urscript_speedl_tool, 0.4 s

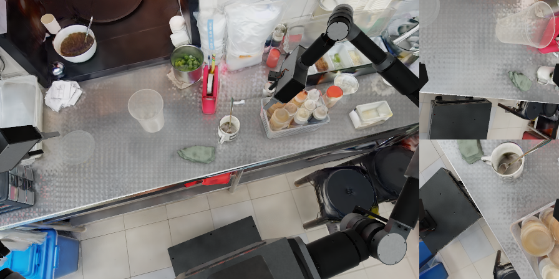R 194 795 452, -38 92 -10, 30 23 93, 82. L -479 771 282, 30 83 48, 74 -52 43, 82. Base. Camera 1157, 0 93 36, 100 0 0

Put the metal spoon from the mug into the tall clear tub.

speedl(in_tool([0.134, 0.085, 0.096, 0.06, 0.17, -0.05]), a=5) # right
rq_move(0) # right
speedl(in_tool([0.000, 0.000, 0.000, 0.00, 0.00, 0.00]), a=5) # left
rq_move(0) # left
set_base([0.000, 0.000, 0.008])
